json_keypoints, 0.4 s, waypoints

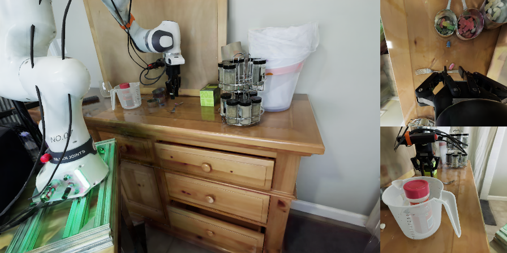R 420 343 51, -6 2 -100, 64 77 -2, 41. Camera 217 -590 350, 25 85 -46, 94 -32 -10
{"arm": {"points": [427.6, 340.8, 170.9, 401.1, 319.9, 51.8, 439.8, 366.8, 50.5]}}

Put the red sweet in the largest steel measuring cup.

{"arm": {"points": [427.7, 339.1, 133.8, 402.2, 321.6, 14.0, 440.5, 368.1, 14.2]}}
